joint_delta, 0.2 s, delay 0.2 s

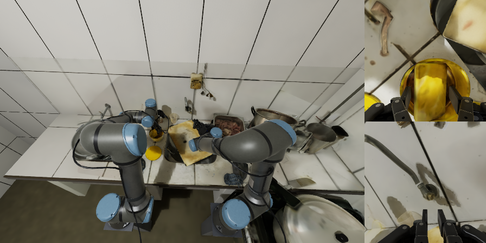R joints -63 -110 -122 -133 -88 205, 640 -135 146, 91 41 -5, 35 -83 -43, 20. L joints -88 -111 -104 -55 92 41, 574 196 70, 0 0 -100, -63 -77 0, 66. Camera -121 -46 984, 67 2 -75, 4 -100 1

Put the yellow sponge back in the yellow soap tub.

R500500500500500500499 L500493495509500499499
